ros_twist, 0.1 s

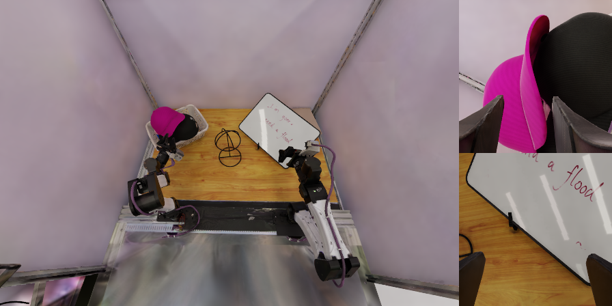R 263 -271 228, 97 8 -22, 1 -96 -29, 85. L 353 343 221, 90 -38 21, -2 -51 -86, 38. Camera -175 4 953, 51 3 -86, 2 -100 -2

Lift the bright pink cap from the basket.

right_twist: {linear: {x: 0.006, y: 0.023, z: 0.016}, angular: {x: 0.09, y: 0.05, z: 0.01}}
right_gripper: {position: 0.084}
left_twist: {linear: {x: 0.029, y: -0.007, z: -0.005}, angular: {x: 0.06, y: 0.00, z: 0.03}}
left_gripper: {position: 0.038}
